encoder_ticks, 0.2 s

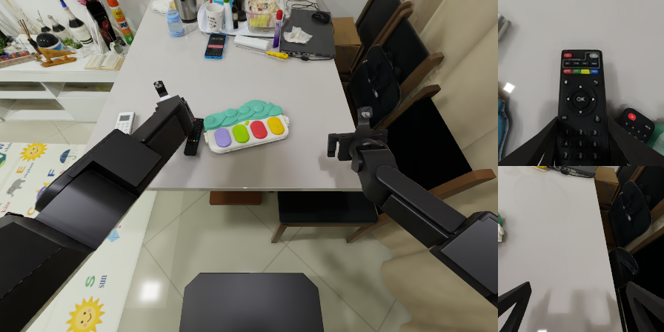R joints -17 33 44 -88 -32 -36 26, 613 -271 103, 84 -10 -53, -1 -99 16, 99. L joints 39 -12 -38 49 46 47 -39, 707 259 48, 48 25 -84, 49 -87 2, 48. Torso joints 14. Base. Camera 219 25 611, 50 -1 -87, 0 -100 1
1854,2425,2543,1047,1681,1637,2349,99,2494,1916,1617,2602,2568,2582,1604,48,14,0,0,2048

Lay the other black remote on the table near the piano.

1854,2425,2543,1047,1681,1637,2349,99,2475,1888,1583,2711,2536,2640,1540,3,14,0,0,2048
